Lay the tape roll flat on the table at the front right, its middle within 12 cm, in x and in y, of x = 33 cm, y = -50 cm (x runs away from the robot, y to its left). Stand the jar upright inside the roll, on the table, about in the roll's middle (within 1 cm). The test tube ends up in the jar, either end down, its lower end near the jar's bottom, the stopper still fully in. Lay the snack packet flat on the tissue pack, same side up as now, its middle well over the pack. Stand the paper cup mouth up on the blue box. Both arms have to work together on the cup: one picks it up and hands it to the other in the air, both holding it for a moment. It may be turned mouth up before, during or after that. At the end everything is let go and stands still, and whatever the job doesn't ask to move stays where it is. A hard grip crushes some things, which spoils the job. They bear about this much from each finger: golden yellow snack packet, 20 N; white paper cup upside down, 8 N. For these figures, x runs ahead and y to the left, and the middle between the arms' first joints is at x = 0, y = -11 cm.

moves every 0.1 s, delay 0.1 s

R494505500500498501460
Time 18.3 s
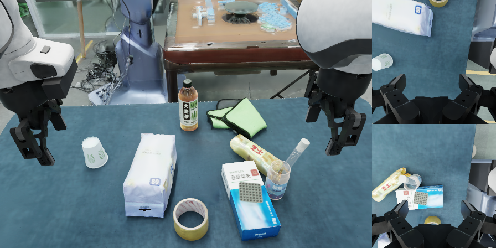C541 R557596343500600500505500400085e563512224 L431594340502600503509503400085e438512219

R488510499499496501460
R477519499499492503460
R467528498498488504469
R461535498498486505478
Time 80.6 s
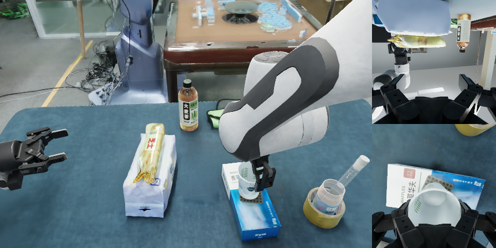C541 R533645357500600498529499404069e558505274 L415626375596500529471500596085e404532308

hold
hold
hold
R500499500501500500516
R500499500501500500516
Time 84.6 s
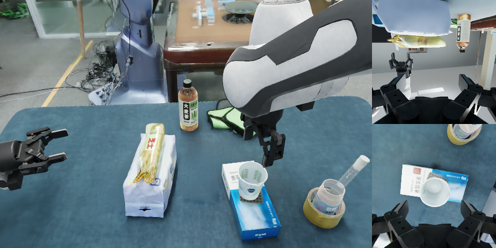C541 R533621357501600499528498404085e564504257 L415626375596500529471500596085e404531308

hold
hold
hold
hold
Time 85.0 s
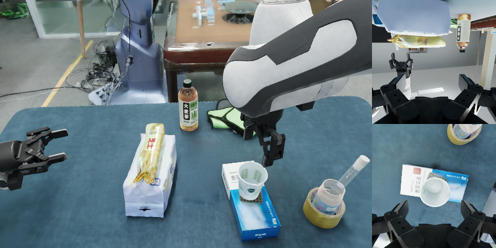C541 R533621357501600499528498404085e564504257 L415626375596500529471500596085e404531308

hold
hold
hold
hold
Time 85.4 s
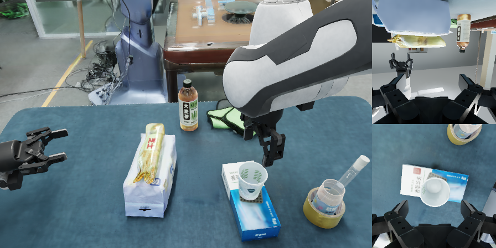C541 R533621357501600499528498404085e564504257 L415626375596500529471500596085e404531308

hold
hold
hold
hold
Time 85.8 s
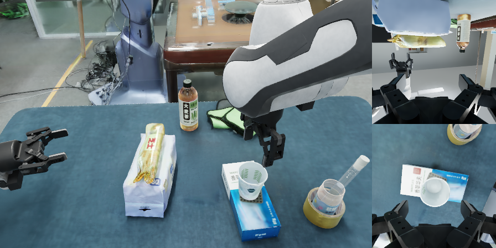C541 R533621357501600499528498404085e564504257 L415626375596500529471500596085e404531308

done
